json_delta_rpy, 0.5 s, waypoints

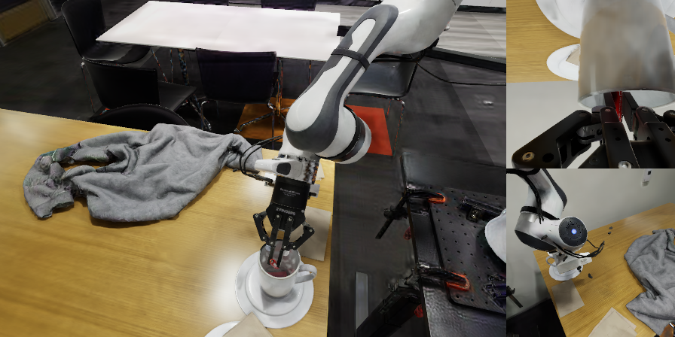R 497 136 134, 6 77 -63, -100 9 0, 15. Camera 477 406 696, 16 -67 -73, -97 -23 -1

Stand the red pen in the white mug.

{"arm": {"position": {"x": -3.0, "y": -1.0, "z": 1.9}, "rotation": {"roll": 0.4, "pitch": 0.0, "yaw": 0.5}, "grip": 0.00}}
